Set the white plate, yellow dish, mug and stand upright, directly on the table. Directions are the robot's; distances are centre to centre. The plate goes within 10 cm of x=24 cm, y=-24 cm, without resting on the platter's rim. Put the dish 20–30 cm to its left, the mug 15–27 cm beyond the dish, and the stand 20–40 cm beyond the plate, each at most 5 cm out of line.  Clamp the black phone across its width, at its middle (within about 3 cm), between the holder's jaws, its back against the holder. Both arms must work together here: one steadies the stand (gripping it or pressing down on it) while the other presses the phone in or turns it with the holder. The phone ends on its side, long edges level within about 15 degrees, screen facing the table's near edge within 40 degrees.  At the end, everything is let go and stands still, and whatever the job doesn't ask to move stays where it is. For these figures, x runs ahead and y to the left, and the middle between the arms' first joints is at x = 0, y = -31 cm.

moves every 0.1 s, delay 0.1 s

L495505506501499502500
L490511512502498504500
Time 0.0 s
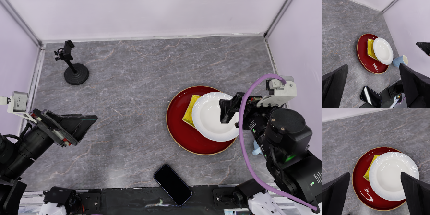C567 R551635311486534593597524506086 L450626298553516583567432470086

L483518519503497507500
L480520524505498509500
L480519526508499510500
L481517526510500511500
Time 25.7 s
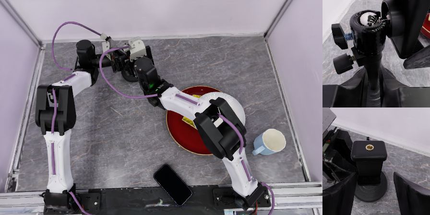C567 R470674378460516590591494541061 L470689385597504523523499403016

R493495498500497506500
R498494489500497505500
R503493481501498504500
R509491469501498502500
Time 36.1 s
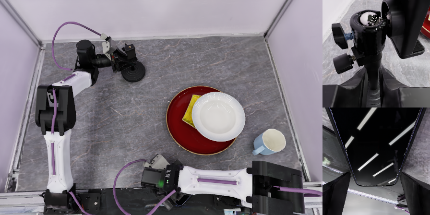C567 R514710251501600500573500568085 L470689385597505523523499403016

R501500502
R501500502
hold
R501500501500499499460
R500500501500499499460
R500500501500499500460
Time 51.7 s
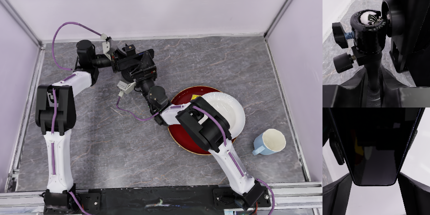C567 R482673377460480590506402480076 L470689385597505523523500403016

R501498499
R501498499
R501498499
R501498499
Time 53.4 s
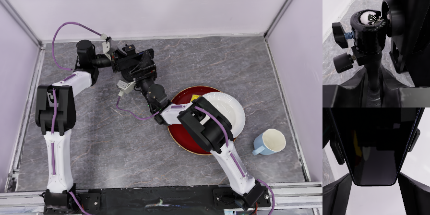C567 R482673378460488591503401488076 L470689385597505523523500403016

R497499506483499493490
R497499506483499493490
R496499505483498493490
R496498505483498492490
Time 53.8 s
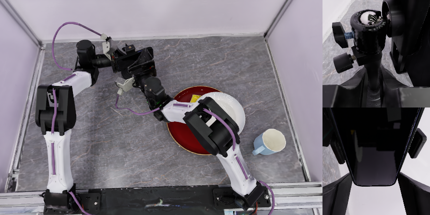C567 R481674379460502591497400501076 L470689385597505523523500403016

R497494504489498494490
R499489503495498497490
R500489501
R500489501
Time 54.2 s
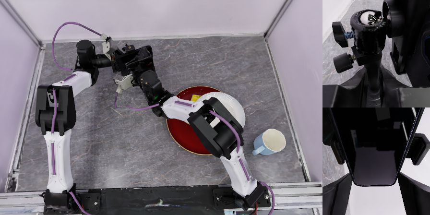C567 R480674379460510591494401508076 L470689385597505523523500403016

R500489501
R500489501
R500489501
R500489501
R500489501
R500489501
R500489501
R500489502
R500489501
R500489501
R500490501
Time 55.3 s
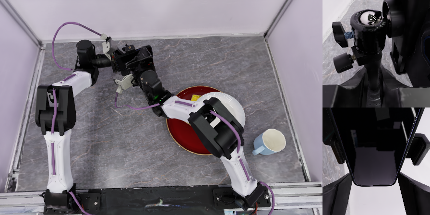C567 R480674379459512591493401510076 L470689385597505523523500403016

R500490501
R500490501
R500490502
R500490502
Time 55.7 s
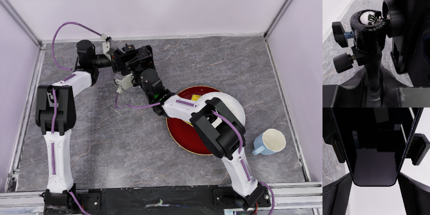C567 R480673379459514590492401511076 L470689385597505523523500403016

R500491502
R500491501
R500491501
R500491501
R500492501
R500492501
R500492501
R500492501
R499492501
R500493501
R499494501
R499494501
R500494501
R499494501
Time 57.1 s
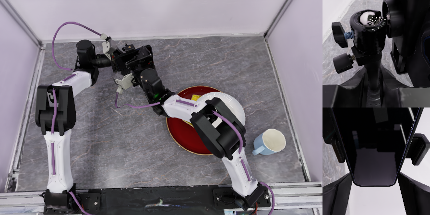C567 R480673379459514590491401511076 L470689385597505523523500403016

R499494501
R500495501
R500495501
R500498500
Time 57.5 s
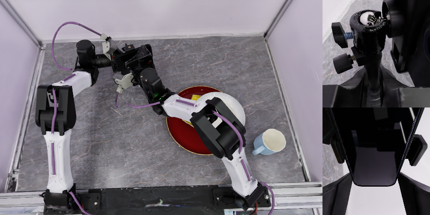C567 R480670380459512590491401509076 L470689385597505523523500403016

R501506498
R500505498
R500504498498501501514
R500503499498501501510
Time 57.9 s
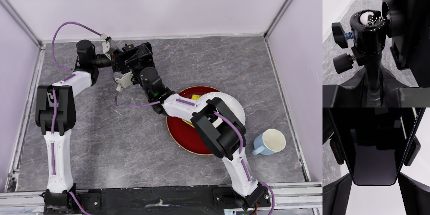C567 R480671380458512590491401509076 L470689385597505523523500403016

R500501499498502501510
R499496500499502502500
R498495499499502503500
R497494499499501503500
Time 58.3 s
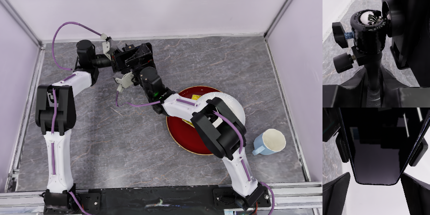C567 R481672380461515591489401511085 L470689385597505523523500403016

R495494499500500504500
R495494498500500504500
R495494498500500504500
R494494498500500504500
R495494499500500504500
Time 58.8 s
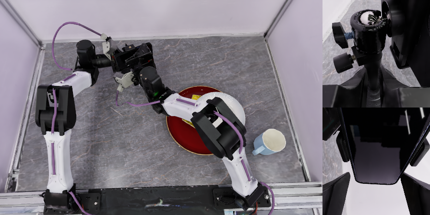C567 R481672380461515591488401511085 L470689385597505523523500403016

R497494500500500504500
R497494499501500503500
R498494499
R498494499
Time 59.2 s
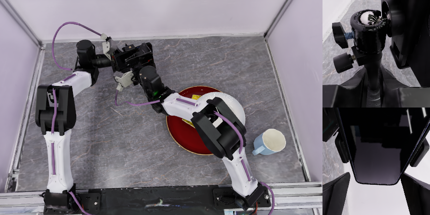C567 R481672381461516591490401513085 L470689385597505523523500403016

R498494499
R498494499
R498494499
R498494500
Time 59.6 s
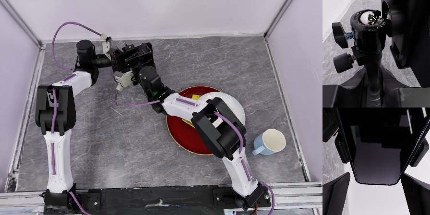C567 R481672380462516591490401513085 L470689385597505523523500403016

R499494500
R499494500
R499494500
R499495500
R499495501
R500495501
R500495501
R500495501
R500497501
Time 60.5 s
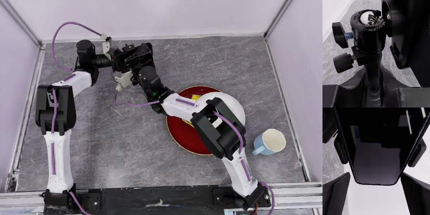C567 R481672380461515591491401512085 L470689385597505523523500403016

R501497501
R501498501
hold
hold
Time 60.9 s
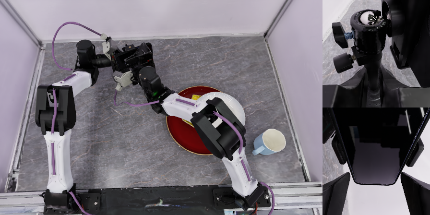C567 R481671380461514591491401511085 L470689385597505523523500403016

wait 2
R503498495
R505497490
R507497483
R509498476
R499501475498499500500
R489505477
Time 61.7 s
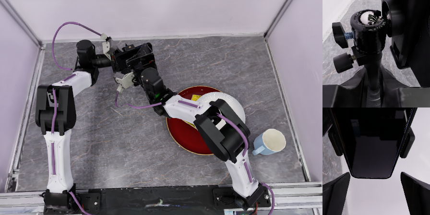C567 R483668376461513591492401510085 L470689385597505523523500403016

R482509482496499500500
R482514485495499500500
R486515490495500500500
R492515495495501499500
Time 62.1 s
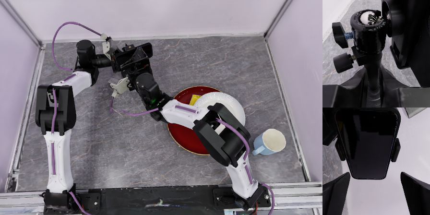C567 R477667371458512590492401510085 L470689385597505523523500403016

R493516497495502499500
R493519496494501498500
R491522495494501498500
R490525495493500498500
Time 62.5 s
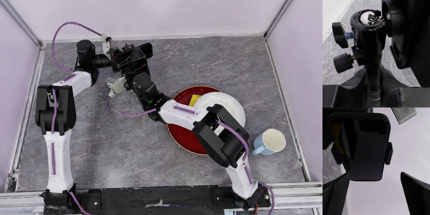C567 R475665371459511590494401509085 L470689385597505523523500403016

R489526495493500498500
R490528496493500497500
R493530497493501497460
R495532498493501496460
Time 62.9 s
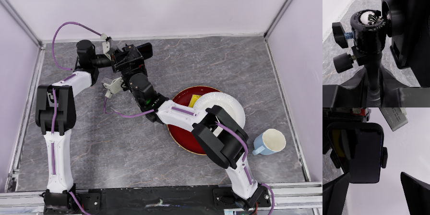C567 R472663370458511590495401509073 L470689385597505523523500403016

R497533499493501496466
R498533499493501496493
R498532499493501496500
R498531499494501497500
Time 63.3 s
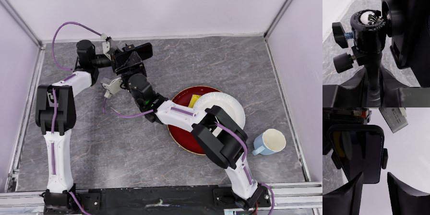C567 R472664370458512590495401510040 L470689385597505523523500403016

R498529498494500497500
R499520498496500498500
R500508498
hold
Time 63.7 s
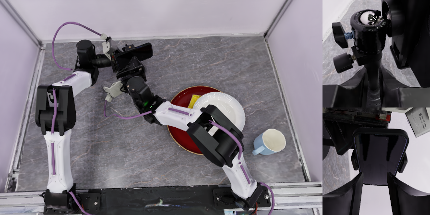C567 R472672369459517590492402515040 L470689385597505523523500403016

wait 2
R499500501
R497501503
R495502505
R493503508
R493501507
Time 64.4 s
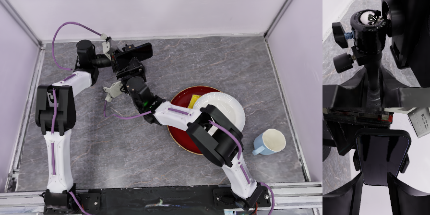C567 R471673370459518590492402516040 L470689385597505523523500403016

R494500507 L500500497
R494500507 L501500495
R495499507 L502500494
R495501508 L503500492
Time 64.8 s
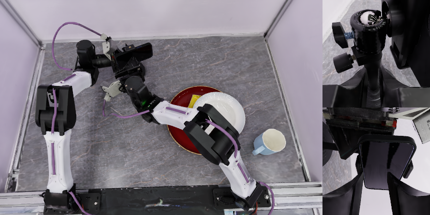C567 R469674371459518590492402516040 L470689385597504523523500403016

R496502508 L503501490
R496502508 L504501489
R497501508 L504500489
R497501508 L504500489
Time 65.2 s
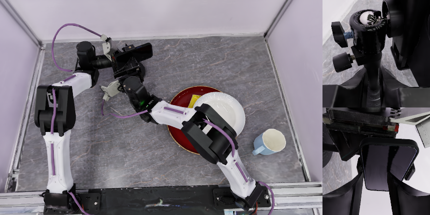C567 R469674371461518591492402516040 L470689385596505527527500404016

R496501507 L504500489499504500490
R496501507 L504500489499504500490
R496501507 L504500489499504500490
R496501507 L504500489499504500490
R496501506 L504500488499504500490
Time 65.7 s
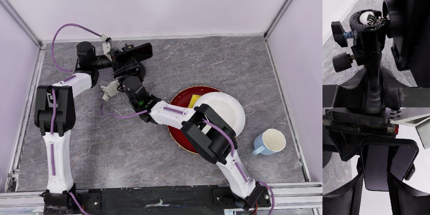C567 R469674371461517591492402515040 L470689385596505528528500404015

R497501506 L504501488499504500490
R497501506 L504500488500504500490
R497501506 L504500488500505500490
R497501506 L504500488500505500490
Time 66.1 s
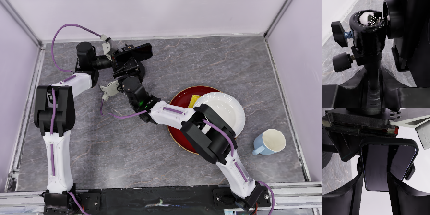C567 R469674371461517591492402515040 L470689385596505528528500404015

R497501506 L504500488499505500490
R498501506 L504500488499505500490
R498501506 L504501488499505500490
R498501506 L504500488500505500490
R498501506 L504500488500505500490
R499502508 L504500488500505500490
R502503509501497500500 L504500488499505500490
R504504511502497501500 L504501488499505500490
R506504512502497501500 L504501488499505500490
R507505513502497501500 L504500488500505500490
R507505512502497501500 L504500488500505500490
R507505512502497500500 L504500488500506500490
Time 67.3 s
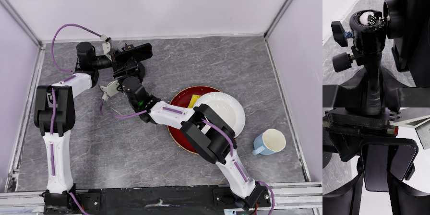C567 R468674372461517591493401515040 L470689385596505529529500404015

R507505512502497500500 L505500488499506500490
R507505512501497500500 L505500487499506500490
R507505512501497500500 L505500487500506500490
R507504512501497500500 L505501487499506500490
R507504512501497500500 L504500487499506500490
R507505511501497500500 L505500487499506500490
R507504511501497500500 L505501487499506500490
R507504511 L505500487499506500490
R507504511 L504500487500506500490
R507504511 L505500487499506500490
R507505511 L505500487499506500490
R512503498 L504500489500506500490
R518501484 L503500491500506500490
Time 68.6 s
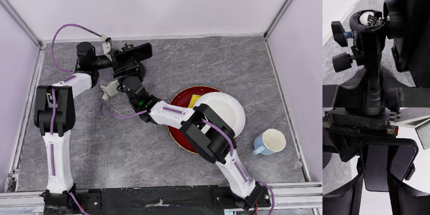C567 R468674372461516591493401514040 L470689385596505529529500404015

R526499473500499501506 L503500492499506500490
R531488465500502503506 L502500494499506500490
R527464467504504509500 L501500496499506500490
R530452470506509516500 L500500498499506500490
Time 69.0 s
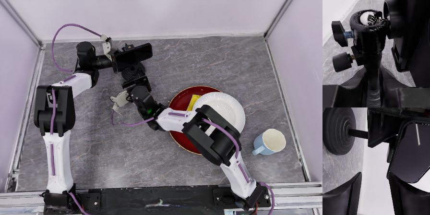C567 R478684363462525589487403521045 L470689385596506528528500404015

R534457472504513519500 L500500500500505499490
R534469478502513517500 L499500500500504499490
R539478479500516517500 L499500501500503500518
R543480479499517518500 L499500503500502500518
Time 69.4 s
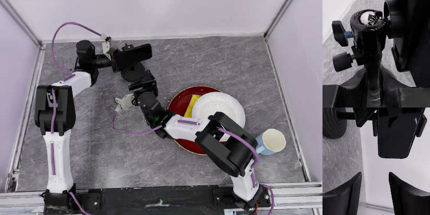C567 R486677357468520593501402522045 L470689385597505525525499403016

R539482480499515516500 L499500503500501500517
R540480478498516517500 L500478509512501499500
R542481477498517518500 L501460511519502498500
R538488478497515515500 L501460511519502498500
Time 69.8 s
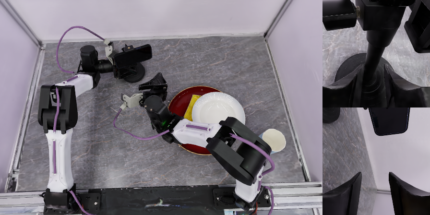C567 R497674352478520596519405524045 L469700383597510524525483405033

R541491476496516514500 L495460510519502499500
R543494476495516514500 L488461508519502499500
R540496477495515512500 L487461508519502499500
R543495476494516513500 L478461505518502499500
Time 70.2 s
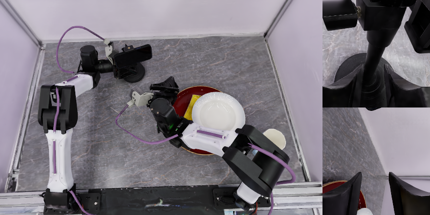C567 R507672346488522597534409525045 L469700383597510524525483405033

R545496476494517514500 L467461502518502499500
R543500477494515511500 L464461502518502499500
R546501475494516512500 L459460500517501499500
R550503475493518512500 L460460499518500500500
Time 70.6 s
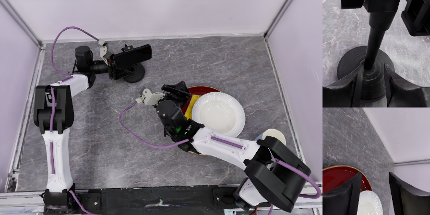C567 R515670341496526596549416524045 L461700381597509524525480405033

R546504477493516510500 L469458499519500501500
R548503476493517511500 L473452494519497504513
R549504473493518511500 L475447491518493507513
R545507475493516509500 L479445492519493508509
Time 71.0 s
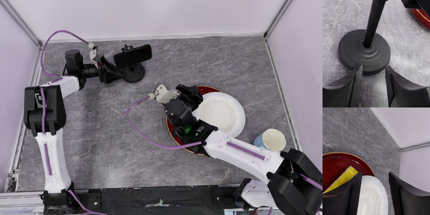C567 R526669336505532595563425522045 L453701374596512526528472408045

R548507473492517510500 L479441496519489510500
R550507472492518510500 L478437499521487512500
R545508474492516508500 L480439501521488512500
R546508472492516509500 L478436502522487513500
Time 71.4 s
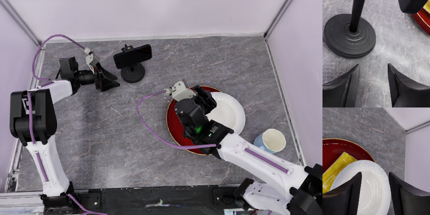C567 R538668331515539591574435515045 L450698364591523533540464415045

R546509470491516510500 L477437502521486514500
R542509473491514509500 L478443502520487513500
R542508471491514510500 L477442502520487514500
R542508470491514511500 L476441502519486515500
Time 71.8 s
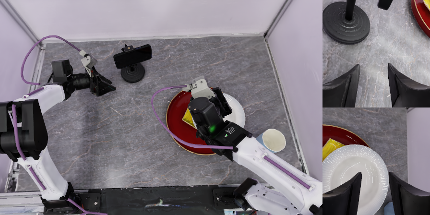C567 R549668326523546586583444508045 L446693358584535541553465423045

R536507473491512510500 L478445503518487513500
R538505472492513511500 L476443502517486513500
R538505471491513512500 L475443501516485514500
R533503475492511511500 L477448502516487512500
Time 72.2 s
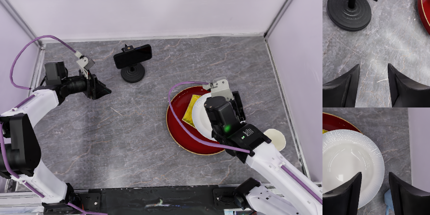C567 R561669320529555579589454499045 L442689350574547548565466432045

R534501474493512512500 L477446500515486513500
R533499473493512513500 L476446500515485514500
R529499476493510511500 L479450501515487513500
R532498475493511512500 L479447499514487513500
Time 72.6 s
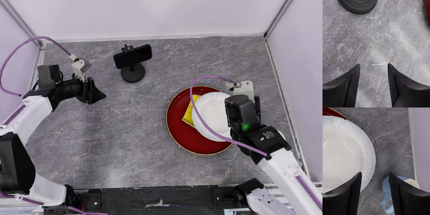C567 R573669314533563570593465487045 L437684343561559553577469445045

R530499474493510513500 L478447499513486513500
R526500477493509512500 L481451501514488512500
R528499475494509513500 L481450499513488513500
R527499475493508513500 L481449497513487514500
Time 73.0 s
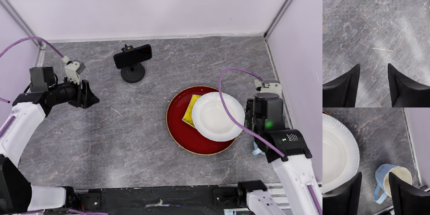C567 R583669308535571561594476475045 L433680336548569554587473458045

R523499477494506512500 L483452500513489512500
R525498476494506512500 L482448500514488513500
R524499476493505513500 L481445501514487513500
R521499479493504512500 L483445506515489512500
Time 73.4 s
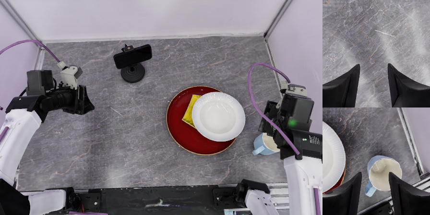C567 R594668302533578553592487462045 L429679326533580550594478472045

R523500479493505512500 L482441507516488512500
R519501481494503512500 L482441509517488512500
R519501481494503512500 L483443508517489512500
R512500485496501508500 L487446514519493509500
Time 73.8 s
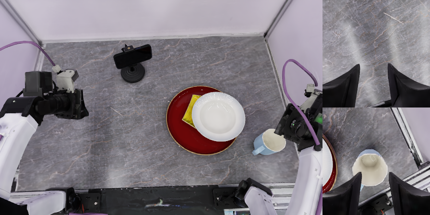C567 R605668297531585544587494450045 L425675318519587545598486485045

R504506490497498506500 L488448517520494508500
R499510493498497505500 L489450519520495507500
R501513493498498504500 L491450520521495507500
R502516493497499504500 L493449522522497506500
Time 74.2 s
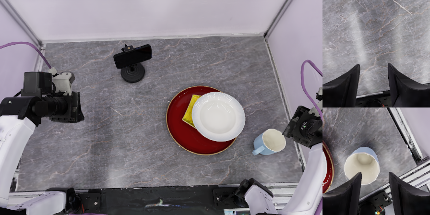C567 R607669295527587542586498449045 L423673314510591541599492493045

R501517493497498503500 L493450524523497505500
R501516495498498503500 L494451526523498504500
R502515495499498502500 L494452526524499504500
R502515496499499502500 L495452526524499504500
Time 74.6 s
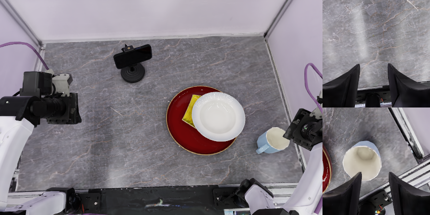C567 R608672294525588540585499448045 L421672311505592538600495498045

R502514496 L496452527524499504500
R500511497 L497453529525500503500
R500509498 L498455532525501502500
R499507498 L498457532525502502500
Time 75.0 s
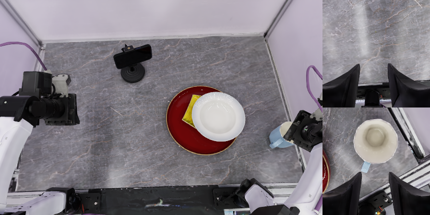C567 R609674293525588539585500447045 L421671309502593537600497500045

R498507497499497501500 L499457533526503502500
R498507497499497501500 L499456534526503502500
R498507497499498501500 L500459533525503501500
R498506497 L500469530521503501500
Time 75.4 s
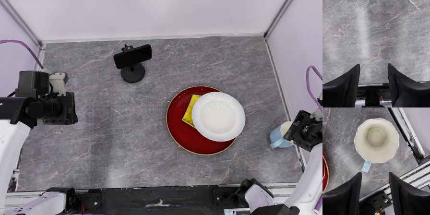C567 R609675293524589539585500448045 L420664311501589545600498500045

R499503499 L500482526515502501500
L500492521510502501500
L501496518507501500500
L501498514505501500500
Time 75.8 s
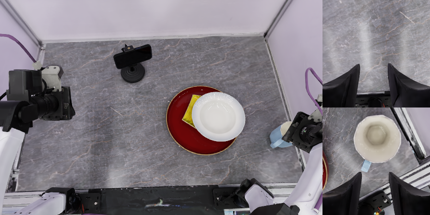C567 R609676293524589539586500449045 L420660315501584554600500498045

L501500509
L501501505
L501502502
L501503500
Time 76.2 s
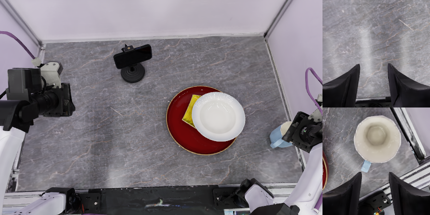C567 R609676293524589539586500449045 L420659318501582557600500498045

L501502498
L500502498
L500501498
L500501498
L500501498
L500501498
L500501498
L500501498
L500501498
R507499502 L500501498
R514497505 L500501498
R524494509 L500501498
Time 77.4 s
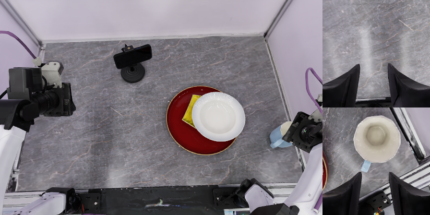C567 R609676292524589539585500448045 L420660318501582557600500497045

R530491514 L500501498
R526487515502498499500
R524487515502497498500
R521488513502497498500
